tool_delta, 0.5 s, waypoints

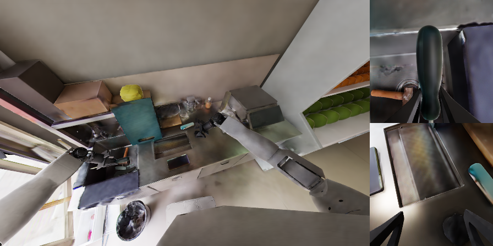R 83 675 431, -69 73 -3, 3 7 100, 80. L -466 715 221, 49 87 8, 20 -2 -98, 24. Base. Head -8 52. Camera 778, 0 79 61, 100 0 0

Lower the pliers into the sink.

R453537498493478496501 L422482609500487499476 B500500500
